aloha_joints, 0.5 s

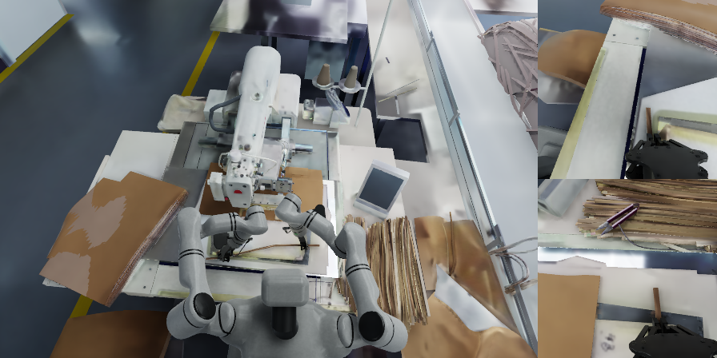R joints 88 108 -119 -49 -120 -106 323, 357 -84 19, 2 -26 -97, -100 -8 0, 7. L joints -72 -85 142 86 103 107 -352, 282 253 15, -9 44 -89, 98 20 0, 7. Camera -147 42 1201, 57 3 -82, 8 -100 1
[-1.257, -1.492, 2.478, 1.505, 1.797, 1.867, -6.142, 0.11, 1.537, 1.890, -2.085, -0.856, -2.102, -1.850, 5.644, 0.11]

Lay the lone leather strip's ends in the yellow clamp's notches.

[-1.262, -1.481, 2.478, 1.516, 1.797, 1.868, -6.119, 0.00, 1.538, 1.889, -2.089, -0.860, -2.102, -1.846, 5.624, 0.00]
